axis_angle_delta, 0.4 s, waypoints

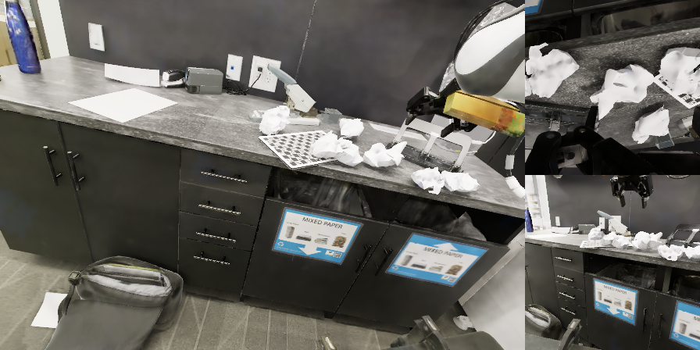R 548 -178 200, 52 -16 -84, 41 91 8, 88. Camera 35 370 368, 81 -25 -53, -18 -97 19

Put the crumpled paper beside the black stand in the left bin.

position: 1.2 -14.7 -9.9; rotation: 0.37 0.24 -0.90 30.1
